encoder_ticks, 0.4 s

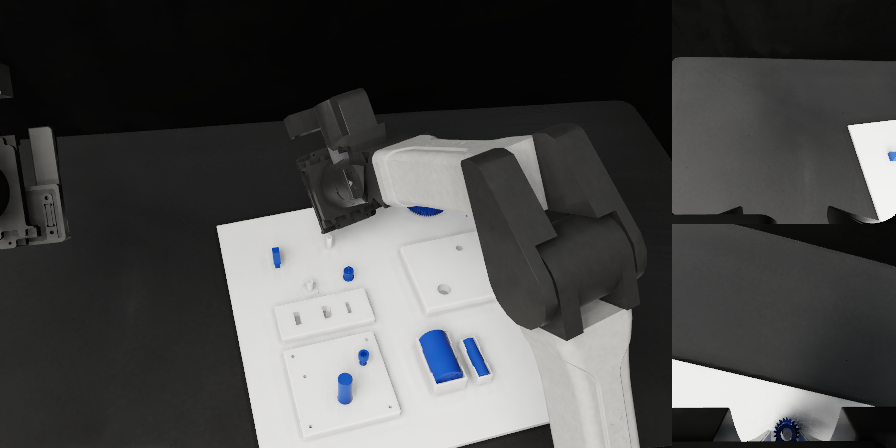R joints 20 123 86 -11 0 0, 495 -67 22, 63 24 -74, 35 -94 -1, 24. L joints 1 73 72 -40 1 -1, 342 251 218, 74 -1 -67, 1 -100 2, 74. Camera -126 4 706, 67 -8 -74, -13 -99 0
2276,3446,3029,1926,2045,2049,24,2055,2879,2863,1590,2058,2042,74

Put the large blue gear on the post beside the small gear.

2276,3434,3026,1929,2048,2051,25,2055,2879,2863,1590,2058,2042,74
